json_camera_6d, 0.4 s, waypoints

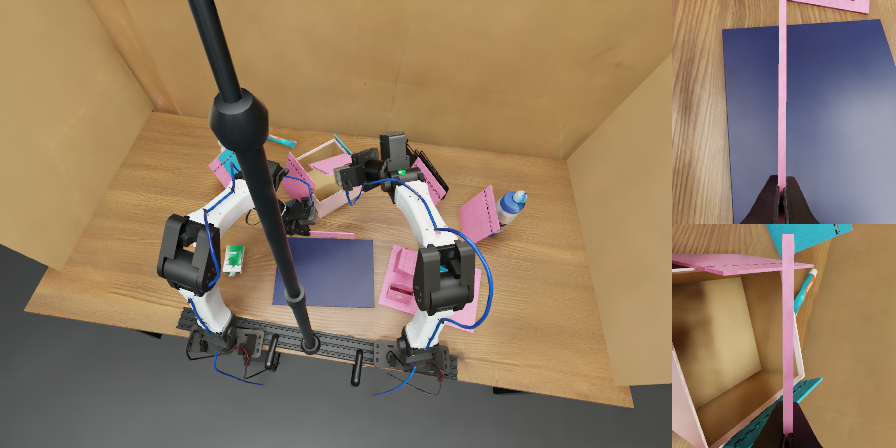R 37 -161 950, -60 -24 77, -18 -89 -42, 3. L -83 24 969, 64 50 59, -17 83 -53, 4. Camera 1003, 1 -46 -89
{"right": {"position": [0.037, -0.161, 0.950], "rotation": [-0.783, 0.385, -0.489, -0.177, -0.891, -0.419], "gripper": 0.003}, "left": {"position": [-0.083, 0.024, 0.969], "rotation": [0.753, -0.237, -0.614, -0.167, 0.834, -0.527], "gripper": 0.004}}

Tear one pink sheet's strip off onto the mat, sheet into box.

{"right": {"position": [0.016, -0.182, 1.012], "rotation": [-0.771, 0.497, -0.398, -0.344, -0.851, -0.397], "gripper": 0.000}, "left": {"position": [-0.058, 0.062, 1.001], "rotation": [0.832, -0.256, -0.493, -0.122, 0.782, -0.612], "gripper": 0.000}}
